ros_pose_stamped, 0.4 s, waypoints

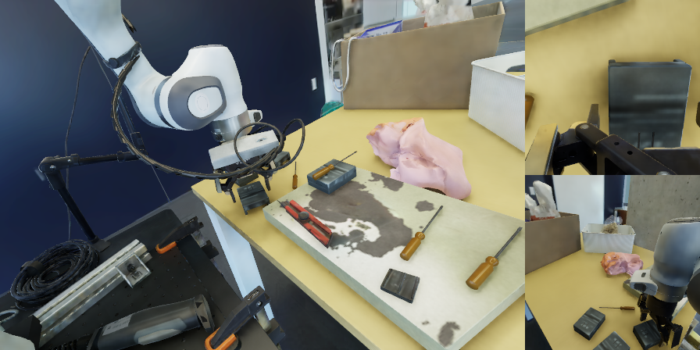R 502 140 21, 0 -1 -100, -95 32 -1, 87. Camera 294 -361 377, 39 78 -49, 81 -55 -22
pose: {position: {x: 0.5022, y: 0.1398, z: 0.0215}, orientation: {x: 0.582, y: -0.813, z: 0.004, w: 0.000}}
gripper: {position: 0.0868}

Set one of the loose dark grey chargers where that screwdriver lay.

pose: {position: {x: 0.5055, y: 0.1412, z: 0.0181}, orientation: {x: 0.581, y: -0.814, z: 0.003, w: 0.000}}
gripper: {position: 0.0870}
